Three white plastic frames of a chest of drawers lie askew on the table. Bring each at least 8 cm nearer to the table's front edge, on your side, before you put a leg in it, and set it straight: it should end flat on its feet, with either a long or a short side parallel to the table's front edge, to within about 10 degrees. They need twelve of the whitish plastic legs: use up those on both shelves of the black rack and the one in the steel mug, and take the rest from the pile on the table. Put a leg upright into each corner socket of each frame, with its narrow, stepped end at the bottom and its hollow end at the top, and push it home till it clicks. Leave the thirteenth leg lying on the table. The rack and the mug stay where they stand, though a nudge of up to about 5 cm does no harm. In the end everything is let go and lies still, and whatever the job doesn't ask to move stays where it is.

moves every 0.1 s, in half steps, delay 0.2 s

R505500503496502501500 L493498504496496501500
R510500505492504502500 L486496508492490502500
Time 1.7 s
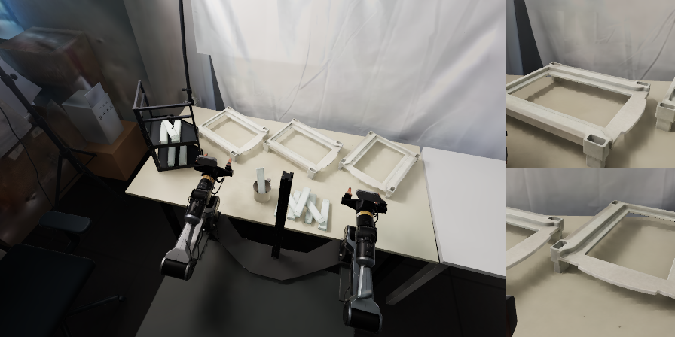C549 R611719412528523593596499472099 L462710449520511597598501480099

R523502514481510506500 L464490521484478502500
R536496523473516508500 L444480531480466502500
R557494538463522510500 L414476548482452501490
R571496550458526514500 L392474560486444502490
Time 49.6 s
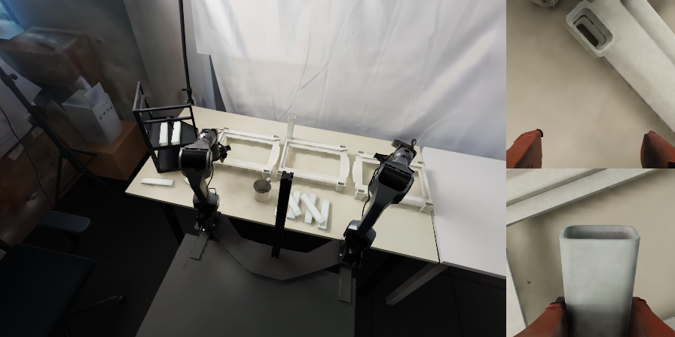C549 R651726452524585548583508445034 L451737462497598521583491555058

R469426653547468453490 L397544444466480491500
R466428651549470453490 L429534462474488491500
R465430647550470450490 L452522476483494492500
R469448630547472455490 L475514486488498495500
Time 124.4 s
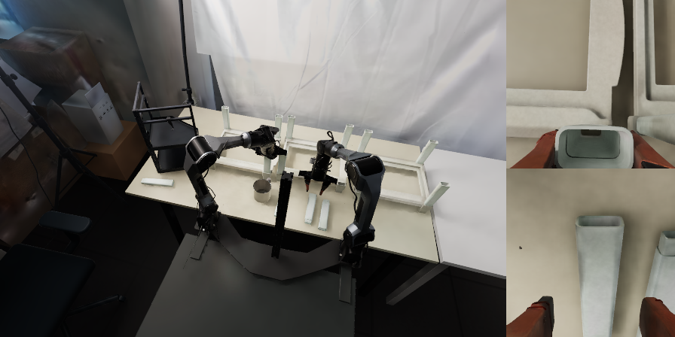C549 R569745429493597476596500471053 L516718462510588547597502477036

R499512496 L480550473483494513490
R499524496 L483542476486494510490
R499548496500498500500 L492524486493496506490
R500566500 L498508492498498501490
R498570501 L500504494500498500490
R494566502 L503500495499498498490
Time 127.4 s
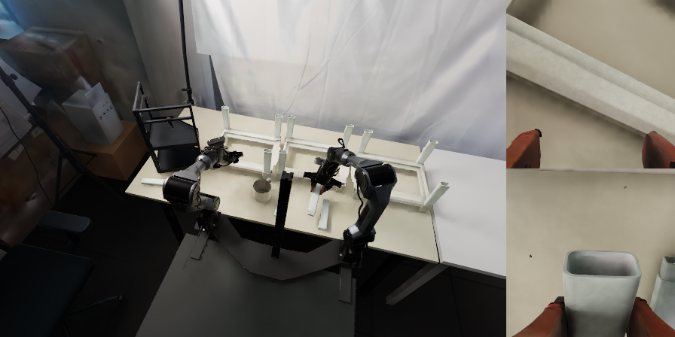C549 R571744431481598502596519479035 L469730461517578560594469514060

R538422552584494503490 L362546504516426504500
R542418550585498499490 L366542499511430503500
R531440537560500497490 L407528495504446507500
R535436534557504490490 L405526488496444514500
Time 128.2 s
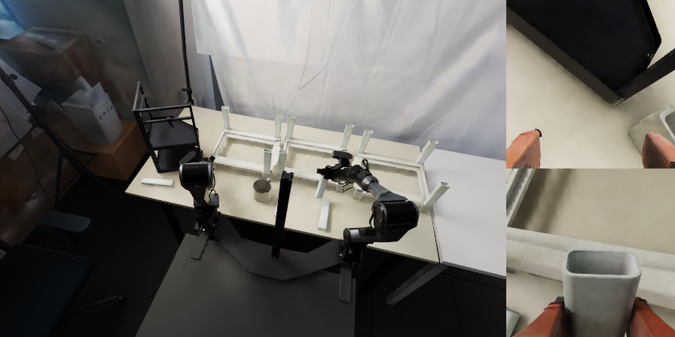C549 R582726443478570568596526504035 L431744460467570564565468569060

R548432522538518472490 L418508476483448520500
R541436519532518474490 L421508473481450520500
R528450511519516478490 L449504483487468512500
R545450510511526468490 L449504481485466515500
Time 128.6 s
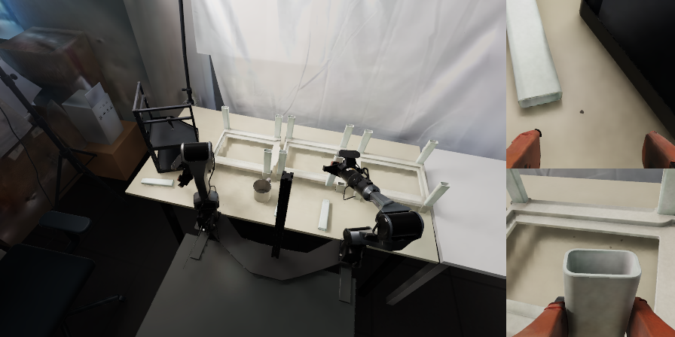C549 R591716448496549587600509500035 L413748455439570536538486592060

R560450508505534461490 L448504479484462515500
R557464509496534464490 L453504482485466515500
R546488508488530472490 L465502485489474512500
R524516505490518486490 L478500490493486506500
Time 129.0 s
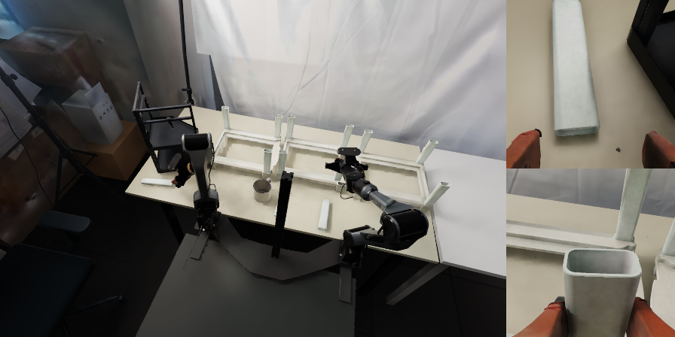C549 R598710449516543589599492487035 L405749452428567517520496598060

R510530505494510495490 L488500495497494503500
R500524506 L494500500
R498516507
R496502507
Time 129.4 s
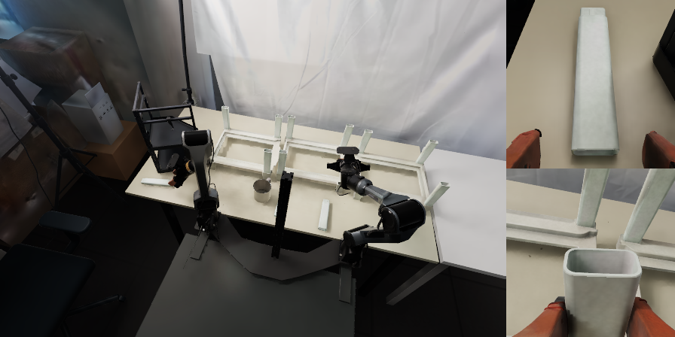C549 R603715449530548583595481477035 L402749451425565509512499599060

R496494507
R495488506
R495488506
R497488505
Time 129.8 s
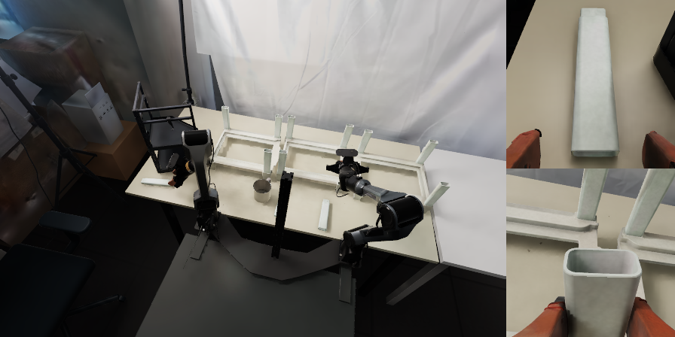C549 R603717449530548583595481476035 L402749451425565509512500599060

R497490505
R497490505
R497490505
R499492502
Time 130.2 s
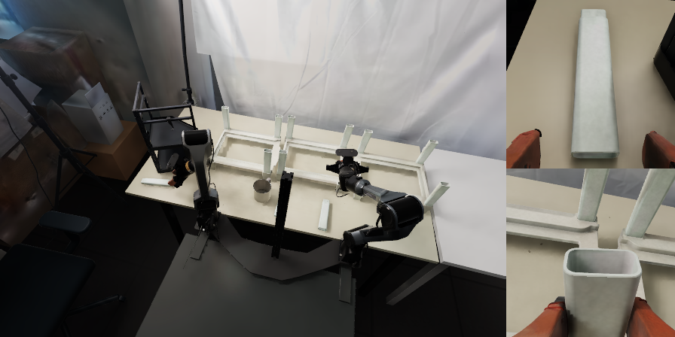C549 R603717449530547583595481477035 L401749451424565509511500599060

R499494502
R497494503
R497494503
R499496502
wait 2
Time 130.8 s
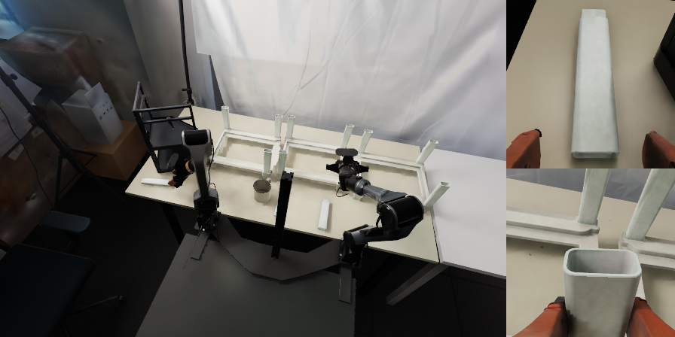C549 R602716450530547583595481477035 L401749451424565509511500599060

hold
R498516499498498499490 L492508500499498498500
R498532499495498497490 L482516503
R499536496493498498490 L465534508500498492500
R502536493491500498490 L454546515501500487500
R501528502494500500490 L455550517501502487500
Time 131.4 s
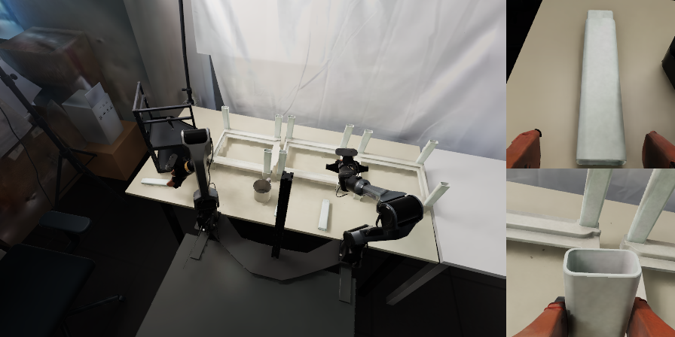C549 R602717450529546584596482477035 L399751450424565506509502600060

R499522511494500500490 L459548516501504489500
R493520519 L472538512502504491500
R488516522 L482530511504504493500
R483516520 L494518508503502495460
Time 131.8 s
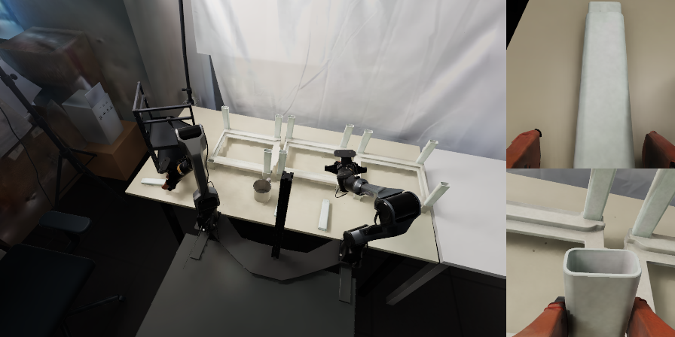C549 R601719451528547583596481478035 L391758451428569504508502600060

R482516516 L500510508503502497460
R481512512 L504504507503502497460
R483510507 L504504505501502498466
R491508498502502501490 L504504505501502498466
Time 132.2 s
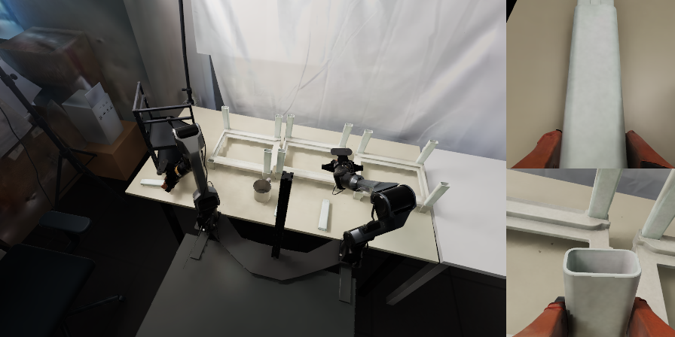C549 R599721454528549583596481479035 L389761451429570505508502600035

R498508492505504503490 L504504505501502498466
R508510479513502509490 L504504505
R518510468520498511490 L503504503
R526510459524498512490 L504494501
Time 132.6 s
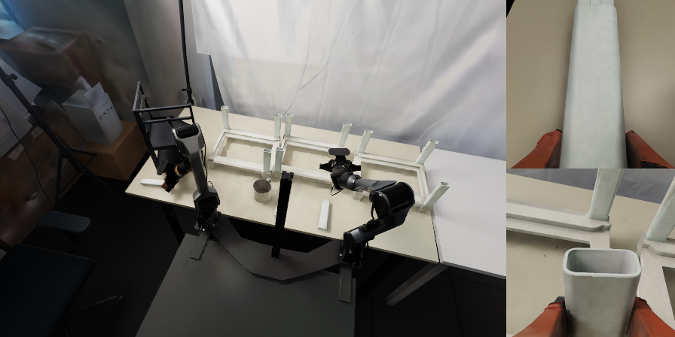C549 R597721454528547584596482478035 L389761452429570505509501600035

R529512454525498514490 L504484501
R534520453522500512490 L504462501
R538524452520500511490 L502440499504498499490
R528548452500500508490 L514430504523496493490
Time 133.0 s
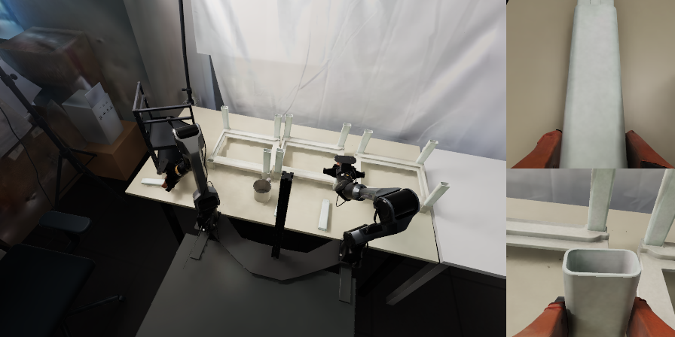C549 R600721449523536590597493478035 L390760452430572506510501599035

R518574453480500504490 L527432507542492488490
R511590453467502501490 L543440511558488479490
R510604447461502501490 L554452507567486472490
R511592451465502502490 L559458510572482467490
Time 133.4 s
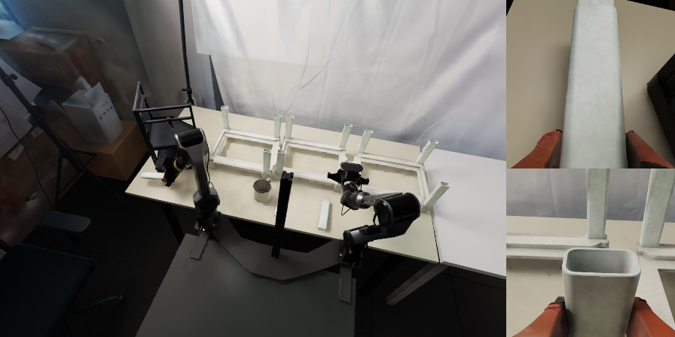C549 R603722445521529593598499479035 L393749455433573516508486599035

R510580455468502503490 L562462513572480463490
R510580455468502503490 L561460518569480459490
R510582455468502503490 L561460518567482458490
R508582456468502503490 L564460519561482453490
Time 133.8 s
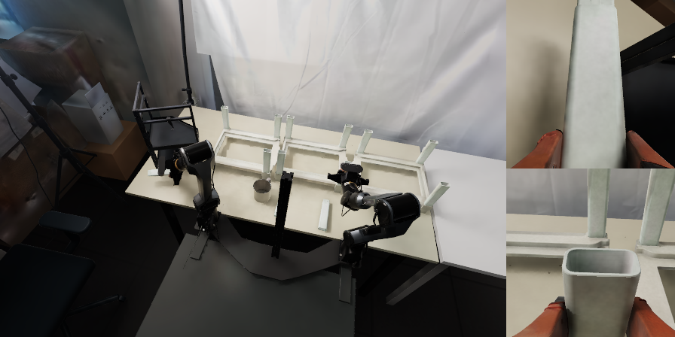C549 R603722445521529593598499479035 L402742457444573539491448585035

R509582458468502503490 L567462516558480450490
R511580457468502503490 L569460516553482445490
R510580455468504503490 L563464515549482444490
R510582455468504503490 L546472510531486456490
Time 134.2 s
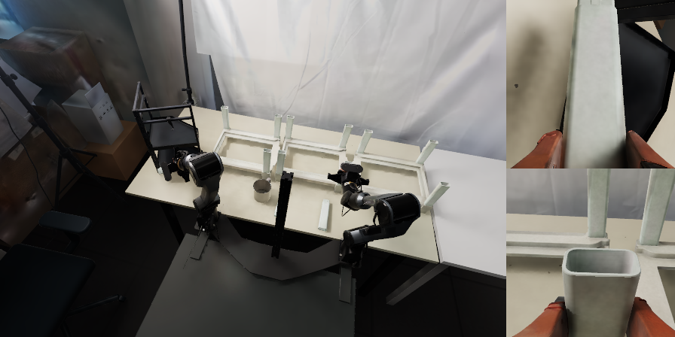C549 R603722445520529593598499479035 L412736460457569559467428560035

R509580458468502503490 L552472508526486453490
R509580458468502503490 L559464508527484449490
R509582458468502503490 L564452513530482439490
R509582458468502503490 L570444517531482433490
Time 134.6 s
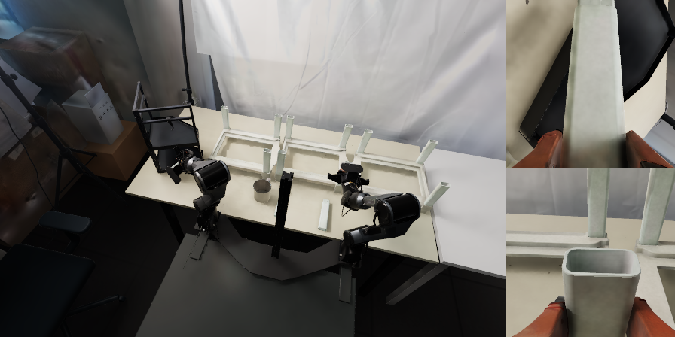C549 R603722445521529593598499479035 L421732462471567568441431542035

R509580458468504503490 L572440519525484428490
R511580457468502503490 L573438516523484427490
R509580458470502503490 L574434520516486427490
R509580458468502503490 L578432524515490429490
